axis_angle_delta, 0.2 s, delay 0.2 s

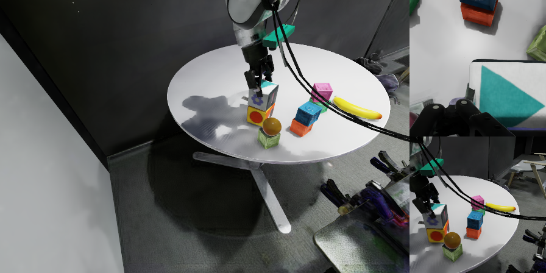R 606 125 141, -35 -18 -92, -44 90 0, 73. Camera 142 540 540, 66 -24 -71, -42 -90 -9

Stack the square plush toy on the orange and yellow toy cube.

position: -0.1 0.0 0.0; gripper: 8.8
